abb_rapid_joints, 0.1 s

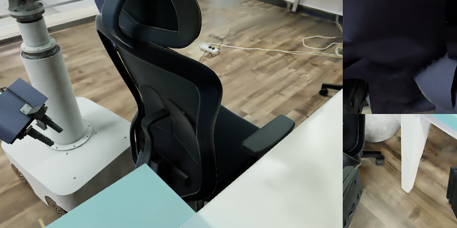R joints 9 26 3 -138 17 55 63, 374 -299 875, 63 34 -70, 48 -88 1, 41. L joints 85 94 -94 -64 34 -53 -14, 99 377 607, 88 -36 -30, -38 -93 0, 29. Camera 906 -510 1353, -46 62 -64, 80 60 0
T_ROB_R: MoveAbsJ [9.1,26.0,3.1,-137.5,17.1,54.9,62.7], vmax, fine, tool0;
T_ROB_R: g_MoveTo 40.6;
T_ROB_L: MoveAbsJ [85.0,93.9,-94.5,-64.4,34.3,-52.7,-13.5], vmax, fine, tool0;
T_ROB_L: g_MoveTo 28.7;

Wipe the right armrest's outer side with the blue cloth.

T_ROB_R: g_MoveTo 41.1;
T_ROB_L: MoveAbsJ [85.1,94.3,-94.4,-64.4,34.4,-52.6,-13.1], vmax, fine, tool0;
T_ROB_L: g_MoveTo 0.0;
